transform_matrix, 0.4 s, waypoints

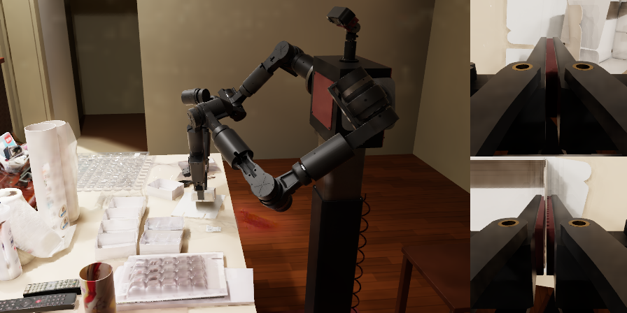R 440 -85 39, 4 33 -94, -11 -94 -33, 1. L 455 80 84, -5 -43 -90, -10 -90 43, 0. Camera 480 1493 745, -10 -93 -34, -99 10 0
right matrix: 0.994 -0.105 0.038 0.440 -0.112 -0.938 0.328 -0.085 0.001 -0.331 -0.944 0.039; gripper: 0.001
left matrix: 0.993 -0.103 -0.049 0.455 -0.114 -0.897 -0.427 0.080 0.001 0.430 -0.903 0.084; gripper: 0.000

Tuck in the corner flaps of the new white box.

right matrix: 0.994 -0.102 0.037 0.439 -0.108 -0.937 0.331 -0.082 0.001 -0.333 -0.943 0.040; gripper: 0.002
left matrix: 0.993 -0.103 -0.053 0.453 -0.115 -0.897 -0.426 0.069 -0.004 0.429 -0.903 0.081
